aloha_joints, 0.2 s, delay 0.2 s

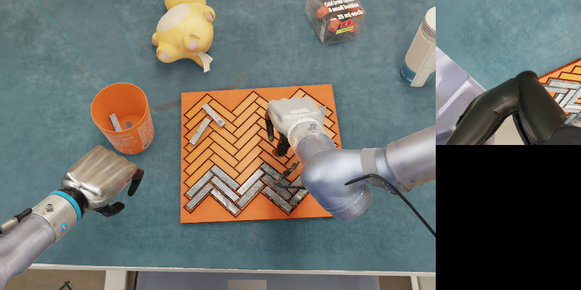R joints 71 -99 17 -91 4 64 -54, 394 -34 47, -24 52 -82, 96 25 -13, 20, tips -30 98 105, -50 120 129, -52 80 88, -62 79 67, -76 79 55. L joints -18 -69 -9 -122 61 50 58, 265 219 87, -18 -29 -94, 86 -51 0, 18, tips 16 97 108, 39 119 132, 41 76 89, 54 80 72, 68 78 57. Camera -3 -3 862, 44 8 -90, 5 -100 -6
[-0.306, -1.204, -0.162, -2.133, 1.057, 0.878, 1.020, 0.17, 0.016, 0.097, 0.108, 0.039, 0.119, 0.132, 0.041, 0.076, 0.089, 0.054, 0.080, 0.072, 0.068, 0.078, 0.057, 1.247, -1.727, 0.303, -1.597, 0.072, 1.112, -0.938, 0.19, -0.030, 0.098, 0.105, -0.050, 0.120, 0.129, -0.052, 0.080, 0.088, -0.062, 0.079, 0.067, -0.076, 0.079, 0.055]

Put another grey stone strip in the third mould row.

[-0.306, -1.204, -0.162, -2.133, 1.057, 0.878, 1.020, 0.21, 0.016, 0.097, 0.108, 0.039, 0.119, 0.132, 0.041, 0.076, 0.089, 0.054, 0.080, 0.072, 0.068, 0.078, 0.057, 1.314, -1.772, 0.451, -1.375, 0.455, 1.274, -0.986, 0.17, -0.030, 0.098, 0.105, -0.050, 0.120, 0.129, -0.052, 0.080, 0.088, -0.062, 0.079, 0.067, -0.076, 0.079, 0.055]
